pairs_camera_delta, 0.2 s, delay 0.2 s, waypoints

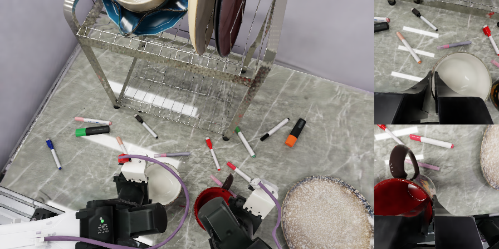R 121 231 613, 26 -19 95, 88 44 -16, 7. L -124 144 664, 10 -56 83, 99 9 -6, 8. Camera 760, 0 -34 -94

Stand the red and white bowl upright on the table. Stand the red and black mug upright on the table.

R: position x=+1 y=+0 z=+1 rotation rx=-0.5 ry=-0.3 rz=+0.1 grip=-7 | L: position x=-14 y=+13 z=+6 rotation rx=-0.7 ry=+0.2 rz=-2.6 grip=-8
